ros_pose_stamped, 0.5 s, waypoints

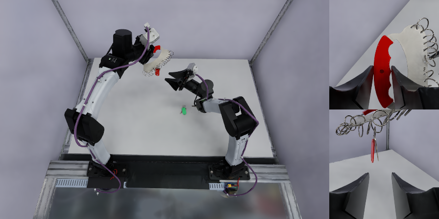R 421 0 236, 43 86 28, 90 -44 -2, 39. L 478 92 348, 73 -60 -33, -69 -66 -31, 29. Camera -165 4 955, 48 2 -88, 2 -100 -1
right_pose: {position: {x: 0.4211, y: 0.0002, z: 0.2357}, orientation: {x: -0.514, y: -0.309, z: -0.675, w: 0.429}}
right_gripper: {position: 0.0388}
left_pose: {position: {x: 0.4777, y: 0.0922, z: 0.3475}, orientation: {x: 0.710, y: -0.401, z: 0.570, w: 0.104}}
left_gripper: {position: 0.0289}

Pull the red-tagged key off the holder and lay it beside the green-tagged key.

right_pose: {position: {x: 0.4103, y: 0.0103, z: 0.2554}, orientation: {x: -0.488, y: -0.317, z: -0.674, w: 0.454}}
right_gripper: {position: 0.0397}
left_pose: {position: {x: 0.4774, y: 0.0924, z: 0.3475}, orientation: {x: 0.710, y: -0.403, z: 0.568, w: 0.105}}
left_gripper: {position: 0.0000}
